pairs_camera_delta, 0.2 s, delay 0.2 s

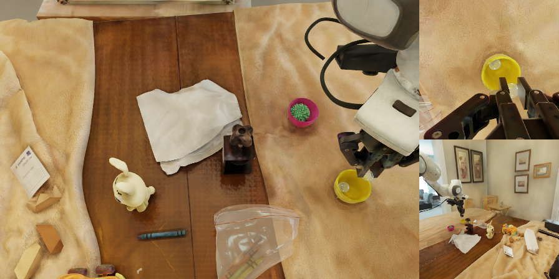R 255 47 482, 9 55 83, 99 2 -11, 18. Camera 545, 0 -45 -89

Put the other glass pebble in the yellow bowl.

position x=-6 y=-2 z=-2 rotation rx=+0.0 ry=-0.1 rz=+0.8 grip=-18
